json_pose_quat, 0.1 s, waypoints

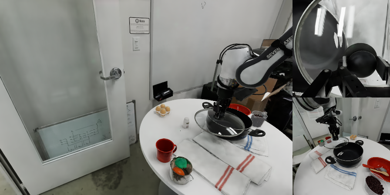R 619 32 179, -2 -3 -100, 2 100 -3, 46. Camera 333 715 603, 72 -52 -46, -58 -82 0
{"arm": {"position": [0.619, 0.032, 0.179], "rotation": [0.009, -0.013, -1.000, 0.015], "gripper": 0.046}}

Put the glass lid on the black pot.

{"arm": {"position": [0.616, -0.062, 0.194], "rotation": [0.002, -0.003, -1.000, 0.003], "gripper": 0.006}}
